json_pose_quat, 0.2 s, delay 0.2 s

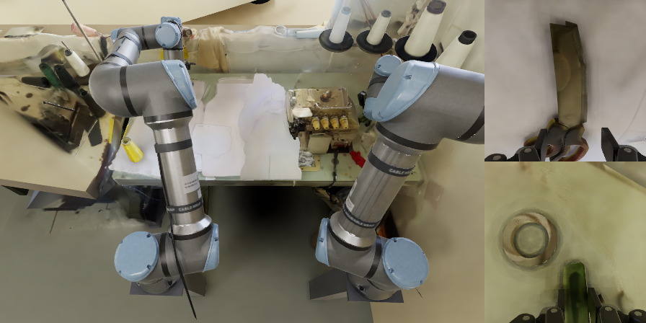R 612 -431 22, 17 -19 -97, -82 -57 -3, 26. L 628 355 45, -57 3 -82, -4 -100 0, 55. Camera -123 50 939, 48 3 -88, 3 -100 -2
{"right": {"position": [0.612, -0.431, 0.022], "rotation": [0.047, 0.879, -0.460, 0.120], "gripper": 0.026}, "left": {"position": [0.628, 0.355, 0.045], "rotation": [0.007, -0.954, 0.021, 0.300], "gripper": 0.055}}

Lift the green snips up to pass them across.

{"right": {"position": [0.618, -0.427, 0.021], "gripper": 0.039}, "left": {"gripper": 0.054}}
